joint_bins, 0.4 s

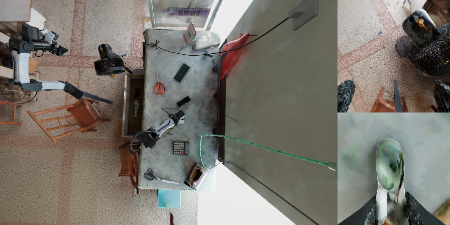R joints -22 104 62 -47 -1 34, 283 -511 262, 0 1 -100, -83 -56 0, 31. L joints 13 76 98 -84 6 9, 272 445 559, 48 0 -88, 2 -100 2, 94. Camera 265 -482 1540, 4 3 -100, 55 -83 0

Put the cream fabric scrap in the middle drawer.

128 125 127 127 128 128 67 128 128 128 128 128 128 255
